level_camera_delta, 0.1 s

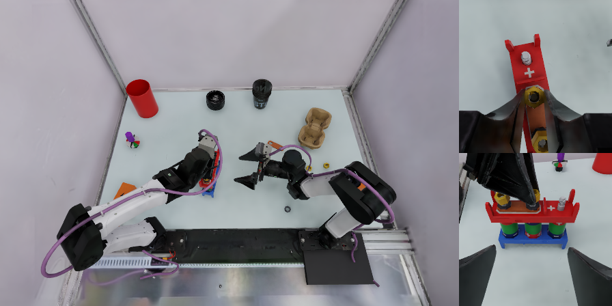R 24 819 414, -98 4 20, 20 0 98, 87. L -88 815 435, 30 55 78, 93 2 -37, 22. Camera 969, -1 86 51, 100 2 0

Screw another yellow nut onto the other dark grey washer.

R500500500500500500501 L500503500499500502487
